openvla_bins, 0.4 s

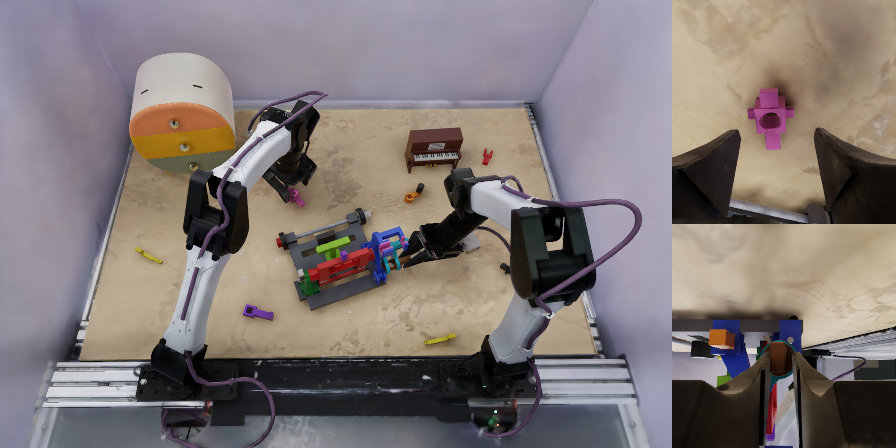R 162 80 997, -47 57 67, 35 82 -45, 17. L -106 -89 1108, -19 30 93, 68 -65 35, 62. Camera 966, 0 -49 -87

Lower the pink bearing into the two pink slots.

128 128 128 128 128 128 47 127 130 133 128 128 128 177
